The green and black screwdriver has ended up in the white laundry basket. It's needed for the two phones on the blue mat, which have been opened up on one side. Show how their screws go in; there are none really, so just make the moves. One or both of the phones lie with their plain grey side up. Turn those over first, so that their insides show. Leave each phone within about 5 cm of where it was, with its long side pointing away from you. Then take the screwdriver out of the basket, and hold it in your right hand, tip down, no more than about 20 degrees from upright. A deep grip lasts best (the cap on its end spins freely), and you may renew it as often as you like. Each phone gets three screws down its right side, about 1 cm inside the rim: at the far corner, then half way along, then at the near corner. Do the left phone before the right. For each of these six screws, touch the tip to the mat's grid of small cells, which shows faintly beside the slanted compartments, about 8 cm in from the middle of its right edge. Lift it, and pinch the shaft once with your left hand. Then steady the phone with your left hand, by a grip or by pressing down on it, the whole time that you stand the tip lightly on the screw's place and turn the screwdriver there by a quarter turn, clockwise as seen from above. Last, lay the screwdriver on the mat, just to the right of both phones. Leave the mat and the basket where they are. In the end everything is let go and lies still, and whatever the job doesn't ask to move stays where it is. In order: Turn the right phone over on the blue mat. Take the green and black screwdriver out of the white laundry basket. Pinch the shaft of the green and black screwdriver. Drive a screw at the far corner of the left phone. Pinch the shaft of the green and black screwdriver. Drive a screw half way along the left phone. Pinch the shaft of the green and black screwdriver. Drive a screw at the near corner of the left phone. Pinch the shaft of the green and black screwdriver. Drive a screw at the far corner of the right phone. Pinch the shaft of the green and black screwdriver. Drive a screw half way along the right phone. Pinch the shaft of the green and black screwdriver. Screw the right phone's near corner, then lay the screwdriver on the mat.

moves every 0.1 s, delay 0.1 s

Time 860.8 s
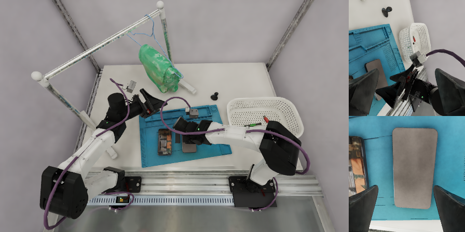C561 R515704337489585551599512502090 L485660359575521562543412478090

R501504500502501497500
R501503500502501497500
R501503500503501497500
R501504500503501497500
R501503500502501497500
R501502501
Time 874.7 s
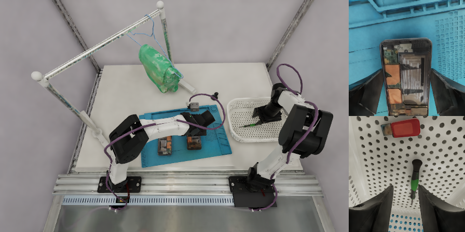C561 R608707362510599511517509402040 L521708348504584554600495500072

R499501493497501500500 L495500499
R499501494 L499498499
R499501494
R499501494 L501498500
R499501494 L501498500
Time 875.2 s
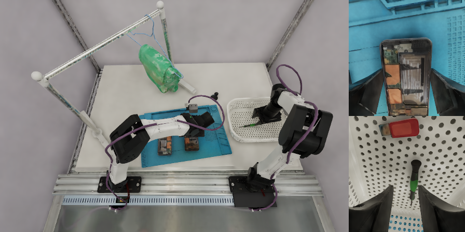C561 R608707362510599511517509402040 L519709348502585553600497501072

R499501494 L501498500
R499501494 L501498500
R499501495 L501498500
R499500496 L501498500
R499500498 L502498500
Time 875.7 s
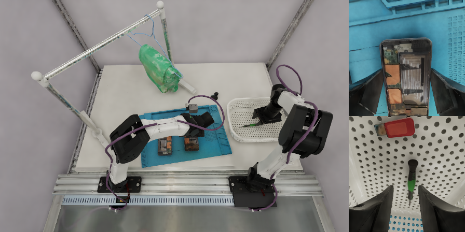C561 R608707361510599509516507402040 L519709348502585553600497501072

L501498501
L501498501
L501498501
L502498500
R498505499498499500500 L501501500499501500490
R496511497496499501500 L501505499
R497514496495499502492 L500508499498500502490
R498516495495500502492 L500512498498500502490
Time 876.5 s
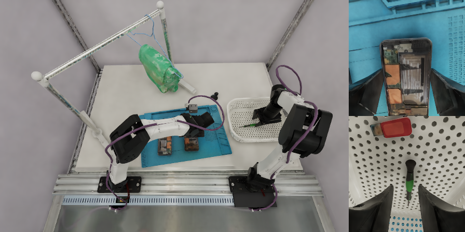C561 R608709360510599506516504401038 L519709348502585553600497501072

R498513496496500502486 L500511498498500502490
R498511497496500501491 L500511499498501502490
R499507499498500501494 L500511499498501502490
R499505500 L500510499498500502490
R500502502 L500510498
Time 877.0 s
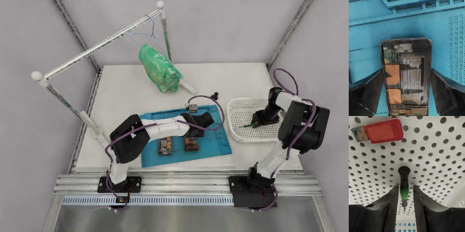C561 R607712358508600502516500401024 L519709348502585553600497501072

R499503502 L500511498498501502490
R499503502 L500509499
R499502502 L500506499
R499503501 L501502500
R499502501 L502500500
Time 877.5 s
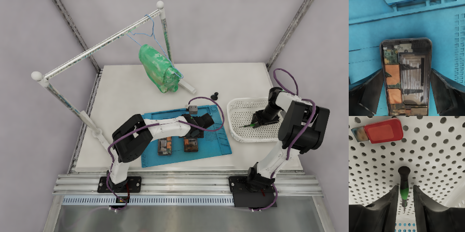C561 R607712358508600502516500401024 L519712348500585552600500501072

R500502502 L502499500
R500503501
R500502502
R499502502
R499503502
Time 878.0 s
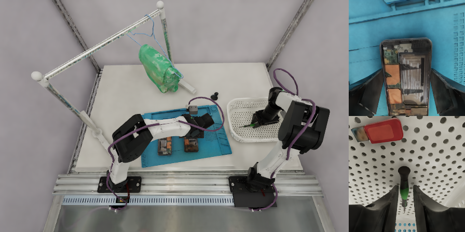C561 R607712358508600502516500401024 L519712347500586552600499500072

R500502502 L501498501500500500519
R500502502 L501497501500500500519
R500502502 L503483502503500496517
R499503502 L505468503505500493500
R500502502500500500475 L503451503506500490500
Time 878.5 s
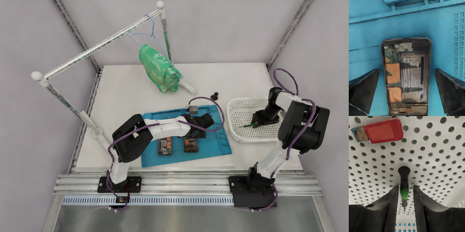C561 R607712358508600502516500401024 L519712347501586552600499500090

R499502501500500500475 L501436503508500487500
R499502501500499500485 L490434498506500490500
R500502501500499500488 L478442492503500495500
R500502501500499500488 L468453487498501498500
R500502501500499500488 L464460485495502498500
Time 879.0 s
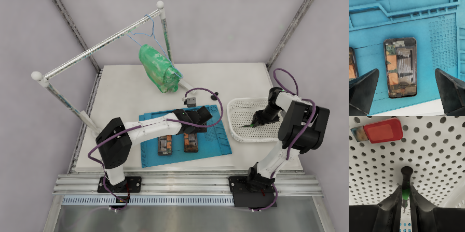C561 R607712358508600501516500401013 L518691347512581558599486499090

R500491501502499499490 L468464487493503494500
R500480502503499499490 L473467489492505490500
R498451497503499499490 L484477491491506486500
R496423492503499499490 L493486493490508482500
R496399493503499499490 L498492493489509479500
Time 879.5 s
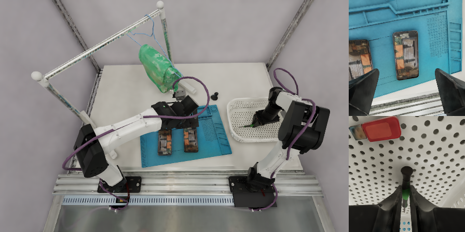C561 R607707358508600500516499401013 L510678346525582551596473497090

R496390491503499499490 L502492494489511476500
R496407490502499500490 L504487495488511472500
R495428488500499500490 L506482495489512470500
R491452499505492501490 L506480495488513468500
R488465513511485501490 L506479494488514467500
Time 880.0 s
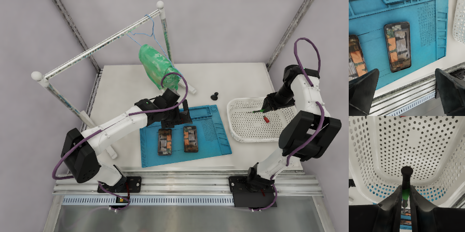C561 R608676362510599508516506402013 L508678347550579535585448498090

R474475533522468502490 L504479494488514466500
R460476551531453503490 L503478493488514465500
R444475563542438501490 L502478493489514466500
R434475565548430499490 L502478494490513468500
R431473554550430496490 L502480494491511471500
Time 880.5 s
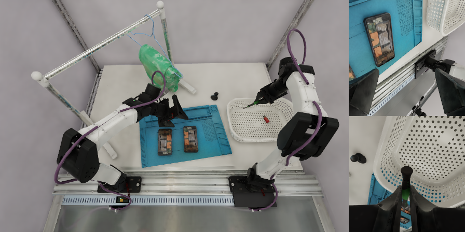C561 R595676375496594533559529424013 L506676348577562519562422503090

R433465546552434495490 L501485494490510474500
R438461537552440494490 L500490494489509477500
R440459531551444495490 L499491496489509478500
R445460523548450495490 L499493496490507482500
R448461517546455495490 L498495496492506486500
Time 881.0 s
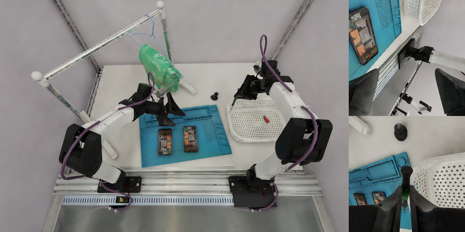C561 R573676385466575557589545494013 L505674350590543509542410508090

R449462511547456494490 L499494494493505488494
R449459509548456495490 L498493494494505488494
R447456505553456494490 L498492494493506486491
R446454502556456495490 L497491495492507483495
R438451490566450494490 L497491496492507483493
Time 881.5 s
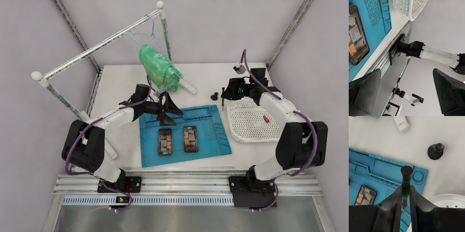C561 R556678384442555560581531550013 L505673350594532504532406512081

R431445483575444493490 L496492495492507484500
R430443470582443494490 L496489495493507484491
R433440459586445496490 L495487495493508484494
R443445451581451499490 L495488495493508485490
R451449449576456501490 L495489495494507486494
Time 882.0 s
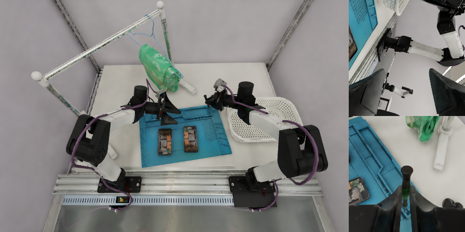C561 R534676373412523541535477590013 L504671351599517499517403519070

R457448436580457504490 L498490494495506488490
R459450422586456506490 L500491494495505489494
R467455411585457509490 L506493495496504491500
R475457408583460512490 L511496494496503493500
R486466427563470512490 L512500491496504496500
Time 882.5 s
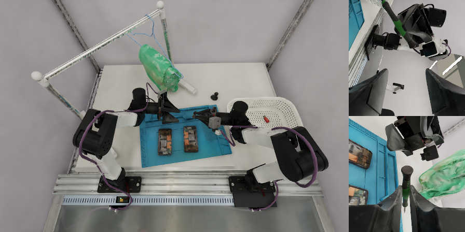C561 R519672347400502502499418557013 L505670352600506497506403524060

R493477445544478510490 L512504489496504498500
R497484469525487506490 L507504492497503500500
R499491484511493503490 L503504494497501500500
R500492491507496502490 L501503496
R500493492505497502490 L500503496
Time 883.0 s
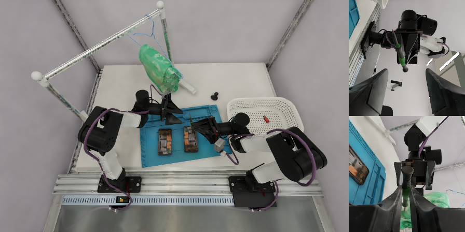C561 R518670336401498487498405532013 L508671350600504493505403525060

R500493492505497502490 L500503496
R500492492505497502490 L500504496
R499491493505497502490 L500503496
R499491493505497502490 L501502498
R500492493504497501490
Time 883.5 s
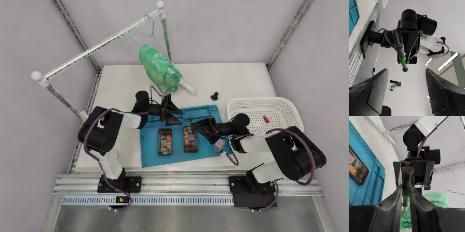C561 R518670336401498487498405530013 L508671349600504493506404527060

R500493494503497501490
R500495496503498501490
R500498498
hold
hold
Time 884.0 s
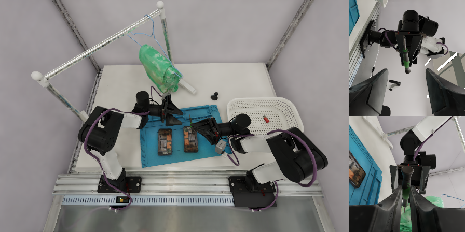C561 R518668334401497484499404527013 L508671349600504493506404527060

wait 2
L506499501
L512499502500499500500
L522499503499499499500
L529498505498498499500
L528497505499499498500
L524495504501500498500
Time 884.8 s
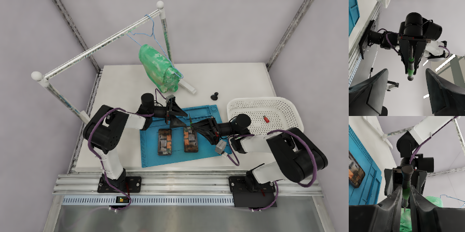C561 R518668334401497484499404526013 L516674348600505492507405532060

L514492505502500498500
L507491506503499498500
L503491506503499498500
L502491506503499498500
L502492505503500499460
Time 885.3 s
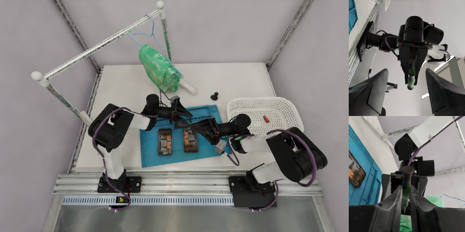C561 R517668334401497484499404527013 L519674348600504492507406532060

L502492505503500499460
L502493505503500499460
L501496502501500499478
L500500501500500500483
L500500500500500500490
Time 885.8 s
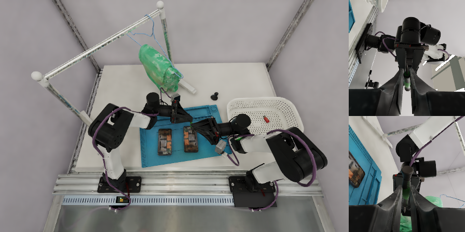C561 R518668334401497484499403526013 L520673349600503492506405530010

L500500500500500500490
L500500500500500500490
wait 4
R500501500499500499533
R500500500499500499533
R500500500499500499529
R500498500
R500496500
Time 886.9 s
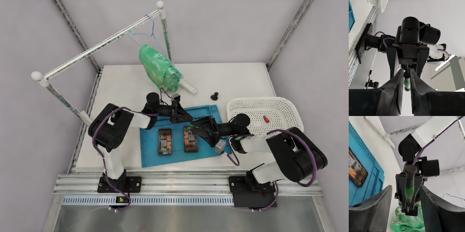C561 R518669334401498484497404529045 L520673349600503492506405530010

R500496500
R500496500
R501500501500504499510 L500500501500498500490
R501504501498508498510 L500499502501497500490
R504508502496516495517 L500499503501494500490
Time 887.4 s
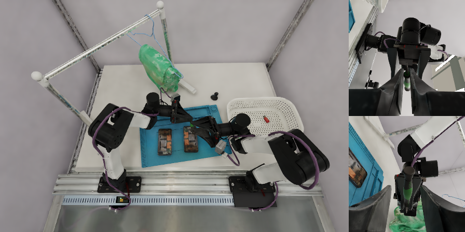C561 R518667334401498485498404527054 L520673349600504493506405530010

R507515505494523492510 L499499503501492500490
R512518510494531490507 L499498502501489500490
R515521515494537488500 L498498500502487499490
R520523519495543487500 L497494499503486499490
R525523522496547487500 L497489500504485498490
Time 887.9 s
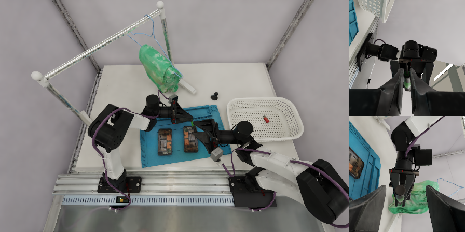C561 R519666331401503513500404526064 L520675351600506505504405532010

R530518524497550489500 L496487501504483498490
R533513525498553491500 L496488501504482498490
R533509524492552497500 L495490500503482498490
R532504521488551505500 L495491501503482498490
R528498520481547515500 L494491501503483497490
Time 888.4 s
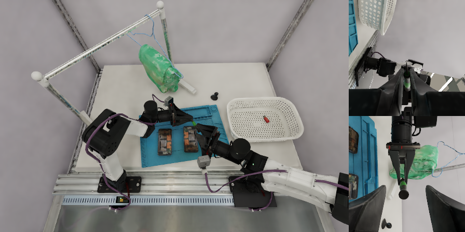C561 R523668330417512555504404527064 L519675352597507524499405530010

R521490518477543525500 L494490501503483497490
R512486517474537535500 L495489499504485497490
R504486514472531541500 L495488498504486497490
R496489512470522546500 L495488498504489497490
R488486511469515550500 L494489497503491497490
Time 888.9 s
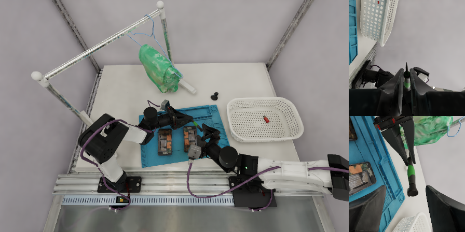C561 R526671333440517578538420546064 L519675351592507538496404528010

R483485512469509552500 L495490496503494497490
R480486514469505552500 L496491493502497497490
R479486516471504550500 L497490493502499497490
R477484515474503548500 L496490493502500497490
R476481515478502543500 L496489494502500497490
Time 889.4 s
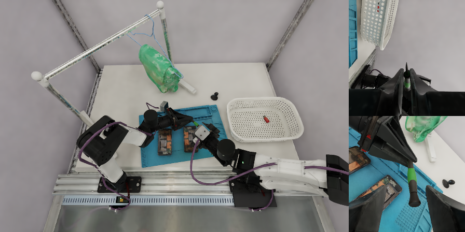C561 R523674338442517580572466560064 L519675351590507542495404528010

R478479516483502539500 L496489494502500497490
R482481517489503529500 L496490494502500497490
R486483517494503521500 L496491494502500497490
R488481513498502515500 L497492495502500498490
R490479510501501513500 L498494497
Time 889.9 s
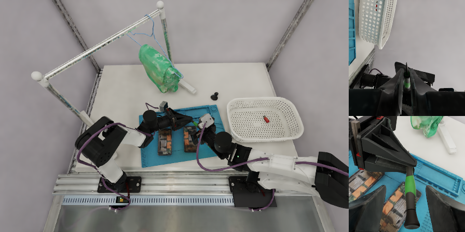C561 R520676342443519580580493559064 L518674350590505542493404527010

R491477508502501512500 L499496498
R492478508503500511500
R492479508503501510500
R493479508503501510500
R493481506503501509500
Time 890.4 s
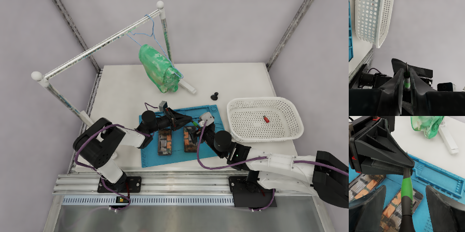C561 R519674343442516580581496559064 L518672350590504542492404525010

R496484504502500507500
R498490502501500505500
R499496501
hold
hold
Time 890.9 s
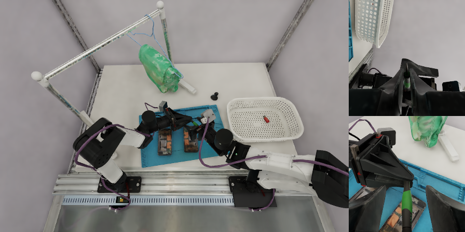C561 R518669344442510581581501559064 L518672350590504542492404525010

R500502499
R500503500
R501503500
R501503500
R501502500
R501502500
R501503500
R501502500
R501502500500500499460
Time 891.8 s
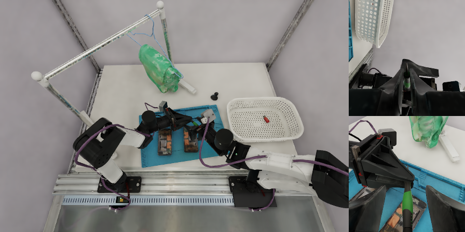C561 R518669344441510580581501559064 L518672350590504542492404525010

R501502500500500499460
R501502500500500499460
R501502500500500499474
R500502499500500499479
R499502498500499499489
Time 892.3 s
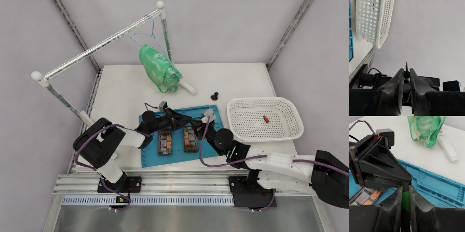C561 R518670345442510581581501558011 L518672350590504543493404526010

R499502498500499499489
R500502499500500499489
L500500501500500500530
L500500501500500500530
L500500501500500500527
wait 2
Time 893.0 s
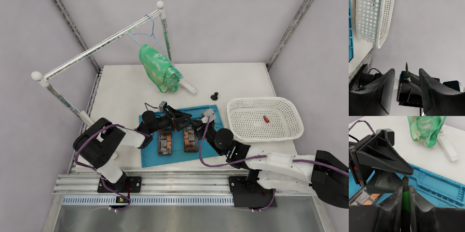C561 R518670345442510581581501558011 L518672350590504543493404526039

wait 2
L492500494501501500500
L484499488501502500500
L469500479500503500500
L456498474501504500500
L457497477501503500500
L464499480
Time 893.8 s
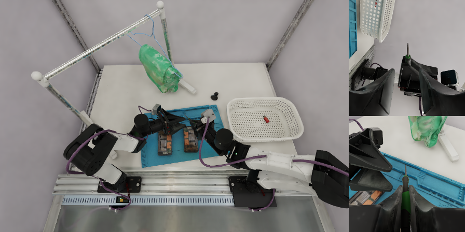C561 R518670344442511581581501558011 L506672345590504543492404526039

L480502487500502501500
L490505493499501501500
L497506496
L498506498
L498506498
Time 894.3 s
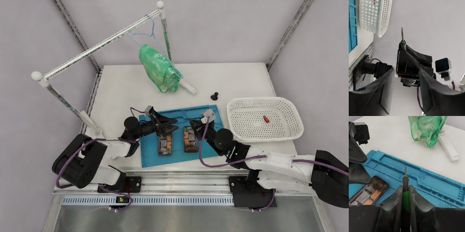C561 R518670344442511581581501558011 L502670342590503543491404525039

L498506498
L498506498
L498506498
L498505498
L499504499
L499503500
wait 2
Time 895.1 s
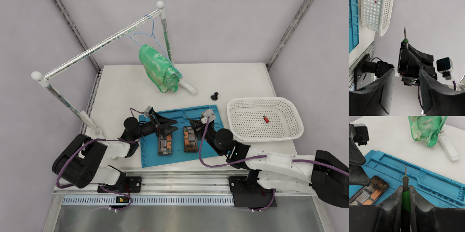C561 R518670344442511581581501558011 L501671342591504542492404526039

hold
hold
hold
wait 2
R506506502494505500490 L502503501506499504500
R512513503488511499490 L504507502512499508500
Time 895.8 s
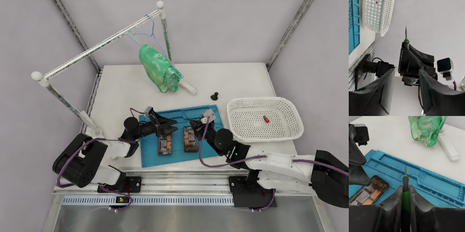C561 R518670344442512581581500558011 L501672342591504542493403525039

R524521504477523500490 L509513505525499517500
R532521504468533503490 L514517507535498524500
R538514503461543506490 L519518512547498532507
R545514500455550507490 L522514517557497536507
R549517496449555506490 L523509521565497539509
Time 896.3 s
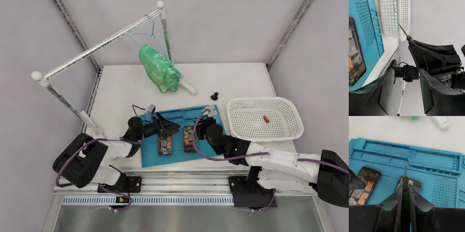C561 R525675345467541585594517528011 L506680342589513543520403488045

R554521492445559505490 L523506523570496541500
R553517491443560505490 L524501524571496541500
R546512488442559507490 L524498525572495540500
R538509488446554508490 L525497525568494537500
R532508488450549508490 L525498524563494534500
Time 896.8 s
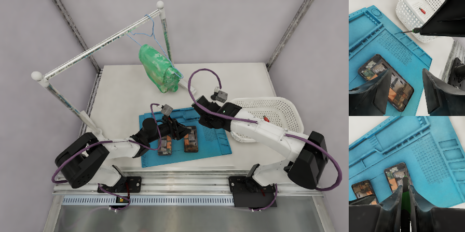C561 R537679351510585552586519453011 L516685344585516551552458425050

R524516493459540508490 L530496525555495526500
R518522500468534508490 L535492527549496519500
R511531504480524506490 L538494526536497511500
R506534508489516505490 L538496523524498505500
R503530507496509503490 L533493520513498499500
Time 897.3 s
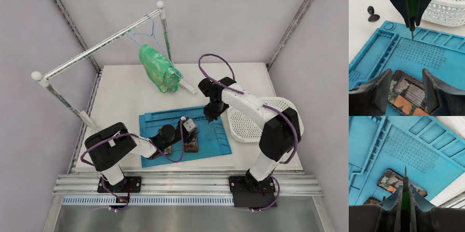C561 R543689355516598513561501421011 L528695349582517555553515417050

R504528504499506501490 L529492517506498495500
R505519499498505500490 L521489512503498494500
R507510497497505499490 L515488508502499495500
R506503497497505499490 L511485505502499495500
R506501497497505499490 L510483504502499494500
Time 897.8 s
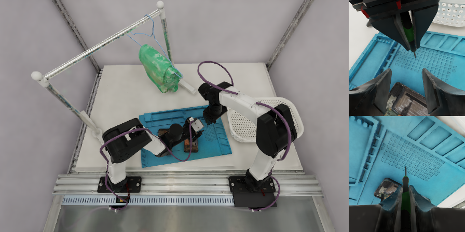C561 R543696355515598512560500420011 L533698352581516556553518417050

R507501497497505499490 L510483504502499495500
R507501497497505499490 L509484504502498495500
R506501497497505499490 L509484504502498495500
R507501497497505499490 L508486503502499495500
R506501497498504499490 L505491501501499497500
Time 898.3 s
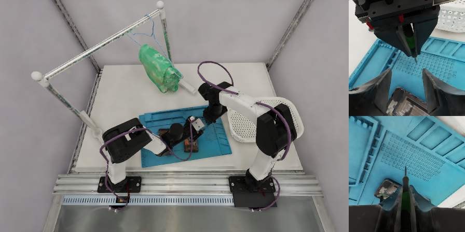C561 R543697355516598511559500419011 L535695353581513557554518418050

R504500497498503499490 L502496500
R503499496
R502499496
R501499497
hold
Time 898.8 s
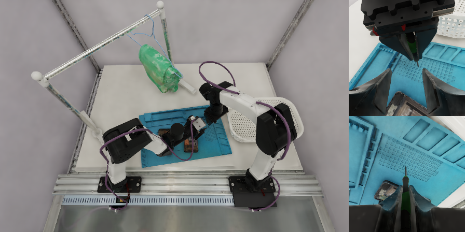C561 R545697355517598509557498418011 L536694353581511557555518419050

hold
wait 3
R500506500498499499490
R501512499496499498490
R501516499495500498490
R501516498495500497490
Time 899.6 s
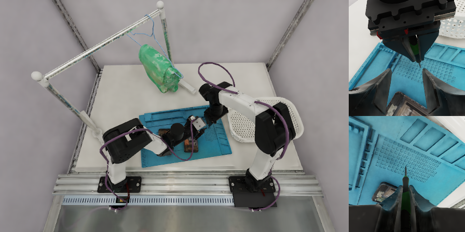C561 R545700354519598506556494418011 L536694353581511557555518419050

R501512499496499498490
R502514498496499498490
R502514498496499498490
R502514498497499498490
R502514498497499498490
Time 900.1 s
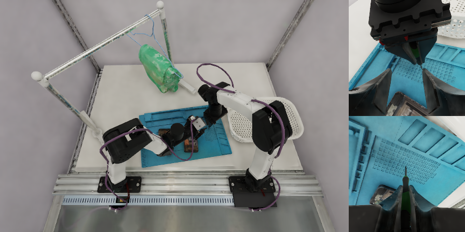C561 R545700354519598504556493418011 L536694353581511557555518419050

R502514498497499498490
R500502499500499501490
R498490499504499504490
R484468494506498516490
R470446488508498527490
R466441489508498530490
R467448490507498528490
R480472494503498516490
R491490499502498507490
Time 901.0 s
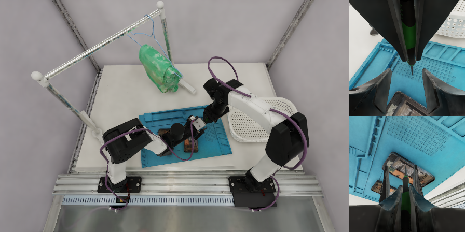C561 R537684350493599511556513418011 L536694353581512557555518418050

R497495501502499503490 L500499500500500499460
R498496502503499502490 L500499500500500499460
R498496502503499502490 L500499500500500499461
R499496502 L500499501500500499488
R499496501 L500499501500500499495
